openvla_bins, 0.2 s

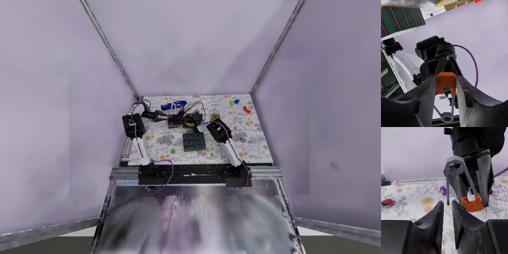R -153 -58 954, -97 -14 -20, 1 -84 55, 12. L -196 -75 1002, 88 18 44, 11 -98 18, 24. Camera 958, -2 -50 -86

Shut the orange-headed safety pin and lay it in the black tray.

126 125 128 128 129 128 36 128 129 128 127 128 128 0
